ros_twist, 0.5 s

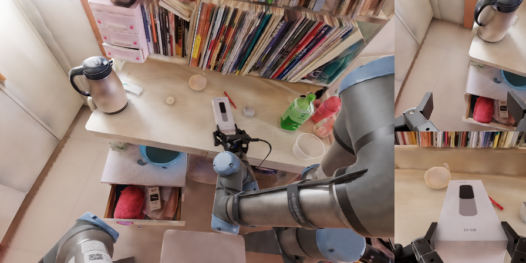R 470 -213 70, 97 -6 -24, -6 -100 0, 75. L 376 447 416, 47 -2 -88, 1 -100 2, 88. Camera 57 42 770, 49 -15 -86, -17 -98 7

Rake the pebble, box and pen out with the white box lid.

right_twist: {linear: {x: 0.008, y: 0.023, z: -0.070}, angular: {x: 0.00, y: 0.00, z: 0.02}}
right_gripper: {position: 0.035}
left_twist: {linear: {x: 0.000, y: 0.000, z: 0.000}, angular: {x: 0.00, y: 0.00, z: 0.00}}
left_gripper: {position: 0.088}
